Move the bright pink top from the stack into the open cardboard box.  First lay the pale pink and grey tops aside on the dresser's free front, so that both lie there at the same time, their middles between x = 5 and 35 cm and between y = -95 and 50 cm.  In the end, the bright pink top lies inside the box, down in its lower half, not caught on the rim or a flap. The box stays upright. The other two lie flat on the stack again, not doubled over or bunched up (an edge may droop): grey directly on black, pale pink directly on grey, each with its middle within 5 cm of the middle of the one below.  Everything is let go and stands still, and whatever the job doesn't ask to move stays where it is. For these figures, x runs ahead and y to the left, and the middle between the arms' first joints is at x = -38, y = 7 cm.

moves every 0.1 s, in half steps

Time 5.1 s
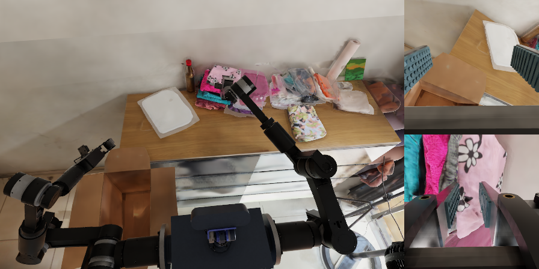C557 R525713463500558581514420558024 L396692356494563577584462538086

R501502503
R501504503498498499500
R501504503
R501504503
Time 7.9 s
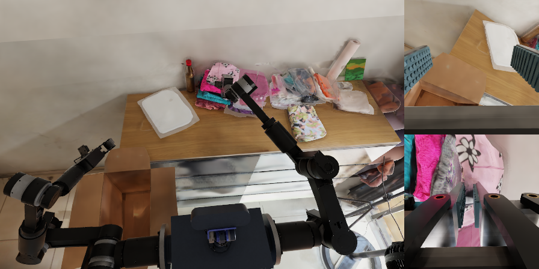C557 R524706463499554584507416554009 L396692356494563577584462538086

R489400474518492486491
R479406460513492490491
R476414447506492496491
R471424437503494499491
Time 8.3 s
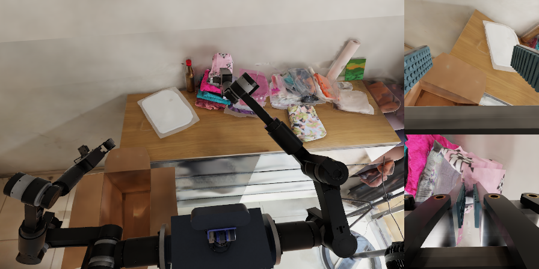C557 R520688454498548588499412548009 L396692356494563577584462538086

R465430430502494501491
R465432430500494500491
R464434428500492500491
R464434428502494501491
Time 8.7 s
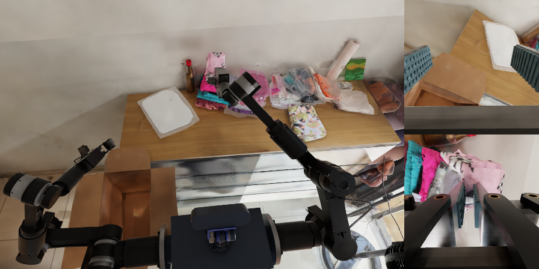C557 R513674439494548587497412548009 L396692356494563577584462538086

R466432429502494501491
R464432428501494498491
R464434428500494500491
R478462457
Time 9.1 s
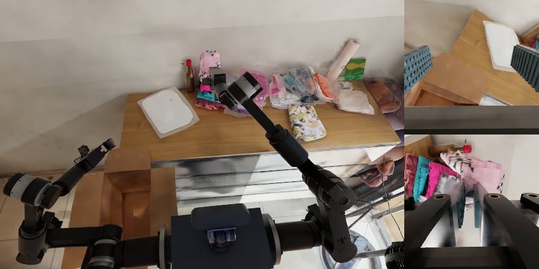C557 R506662425490548587495412548009 L396692356494563577584462538086

R494486487
hold
hold
hold
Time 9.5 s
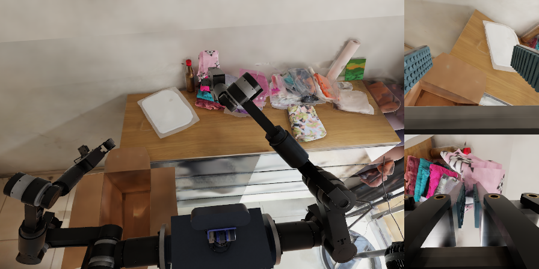C557 R506661424490548587495412548009 L396692356494563577584462538086

hold
hold
R496508500
R489532500499500497491
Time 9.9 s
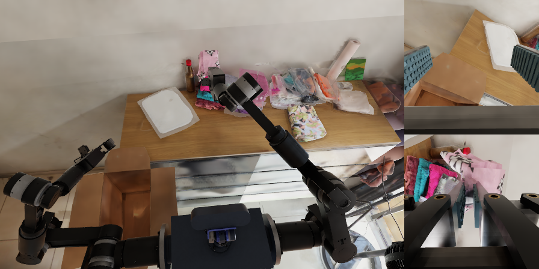C557 R505662424490548587495412548009 L396692356494563577584462538086

R479564498497500497491
R472592493495500496491
R466616487494498493491
R463634479494496493491
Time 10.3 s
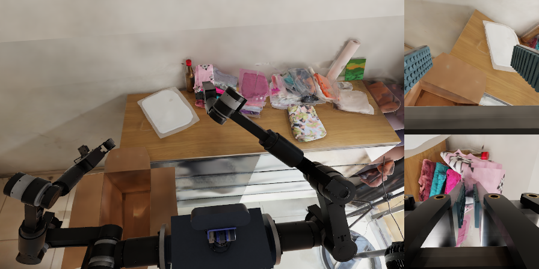C557 R499683422491551585492414551009 L396692356494563577584462538086

R463644468493496495491
R463648458493496497491
R466646446493494497491
R469638436494490500491
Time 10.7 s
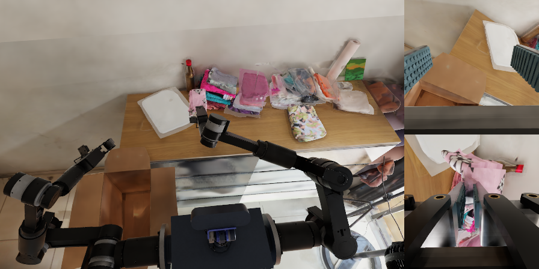C557 R491713412489556582489417555009 L396692356494563577584462538086

R475626432494490500491
R481610434493492502491
R483590440495492502491
R489564453497494501491
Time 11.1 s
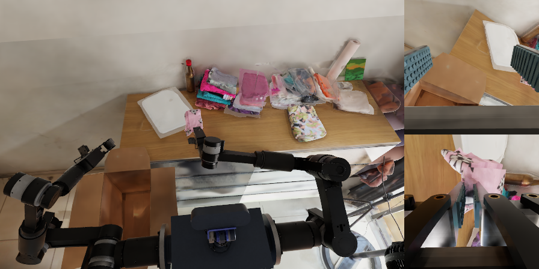C557 R487734398483559579487419557009 L396692356494563577584462538086

R496536473
R498514488
hold
hold
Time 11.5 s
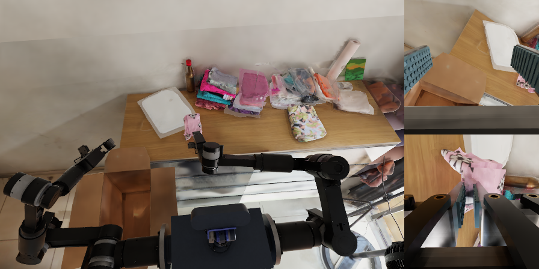C557 R486737396482559579486419557009 L396692356494563577584462538086

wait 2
R501508492499498502491
R503516482
R504518480
R504518480
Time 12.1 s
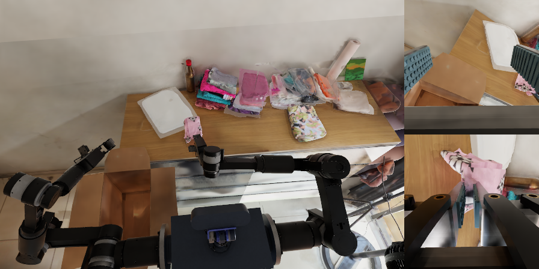C557 R487740392481559579487419557009 L396692356494563577584462538086

R504520480
R502520479
R502520479
R501518481
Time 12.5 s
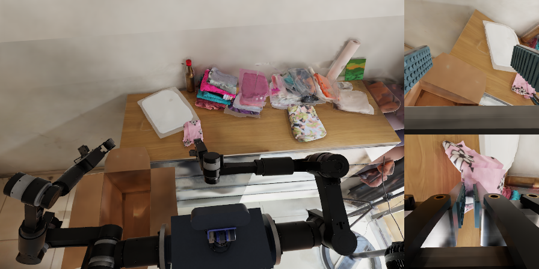C557 R487743389481558579487419557009 L396692356494563577584462538086

R502514484
R500514483
R500516483
R501512486
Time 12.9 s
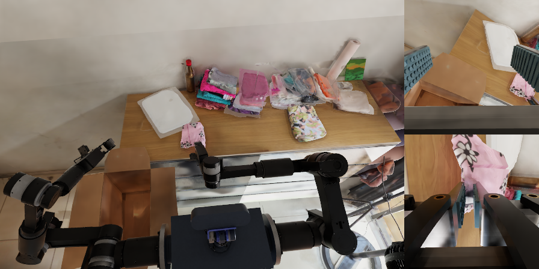C557 R488746386481558579487419557009 L396692356494563577584462538086

R503510488
R503510488
R501510487
R500510489
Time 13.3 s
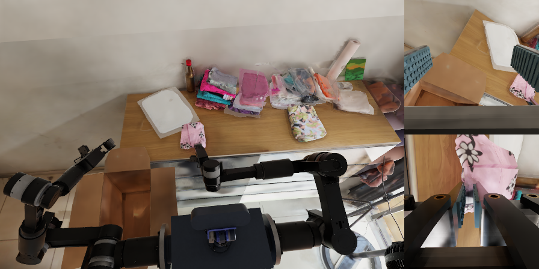C557 R488747384481558579487419556009 L396692356494563577584462538086

R502510490
R501508492
R500506494
R500504494
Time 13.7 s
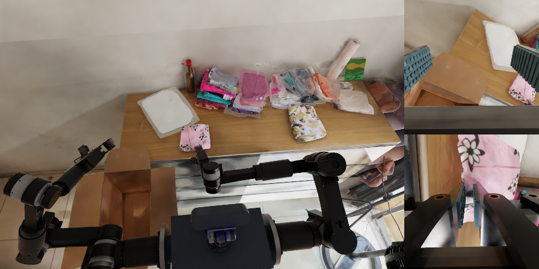C557 R488749382481559579487419557009 L396692356494563577584462538086

R500504494
R500504494
R500504496
R501504496
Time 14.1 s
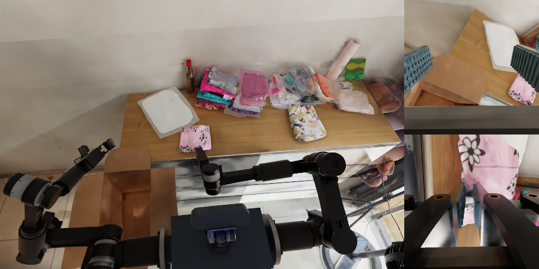C557 R488750381481559579487419557009 L396692356494563577584462538086

R501504496
R500502496
R500502496
R500504496
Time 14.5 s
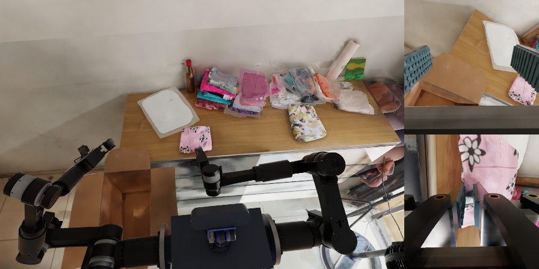C557 R488751380481559579487419557009 L396692356494563577584462538086

R500504496
R500504496
R501504496
R501502496
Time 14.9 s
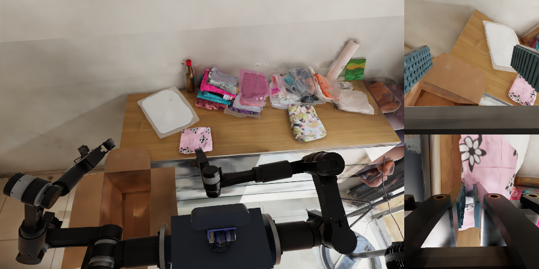C557 R488751379481559579487419557009 L396692356494563577584462538086

R501502498
hold
hold
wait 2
R500500500500500500525
